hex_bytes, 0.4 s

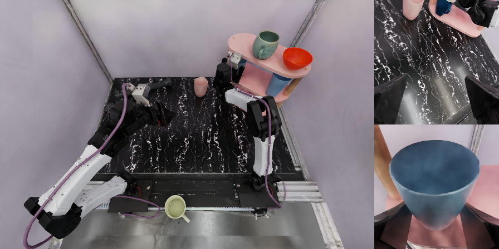R 259 619 714, 63 0 78, 78 1 -63, 68. L -101 544 380, 56 29 78, 81 -41 -43, 87. Camera 855, -1 86 51, 100 2 0

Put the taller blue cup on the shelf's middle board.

7E78018008007FD7D9086800800800800800800000
